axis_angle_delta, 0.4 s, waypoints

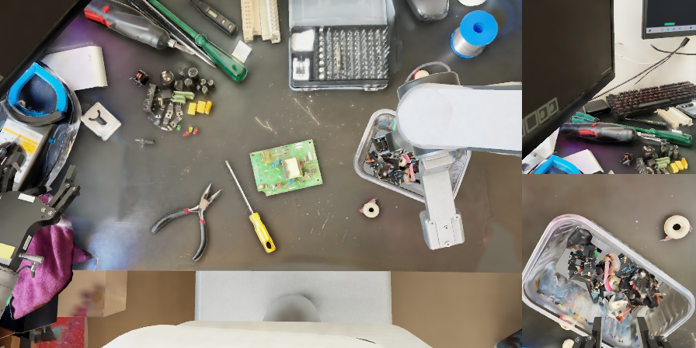R 314 -158 69, 13 -5 -99, -20 98 -8, 33. L 261 332 155, 93 -24 -27, -25 -97 -1, 70. Camera 152 -4 855, 15 6 -99, 1 -100 -6

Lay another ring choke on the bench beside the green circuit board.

right position: -0.3 -0.1 -1.4; rotation: -0.12 -0.12 0.99 22.1; gripper: 3.3
